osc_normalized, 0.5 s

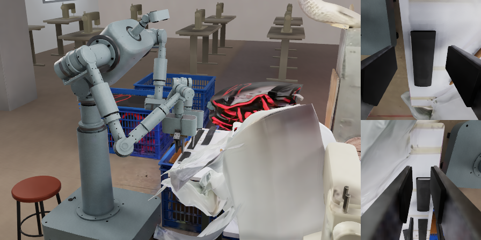R 344 -123 100, -2 14 -99, -100 -8 1, 21. L 322 27 65, 0 -13 -99, 100 7 -1, 58. Camera 902 -1682 850, -32 88 -34, 94 34 0

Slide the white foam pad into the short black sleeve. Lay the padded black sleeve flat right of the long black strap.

[0.000, 0.000, 0.000, 0.000, 0.000, 0.000, 0.54, 0.000, 0.071, 0.162, 0.000, 0.000, 0.000, -0.31]
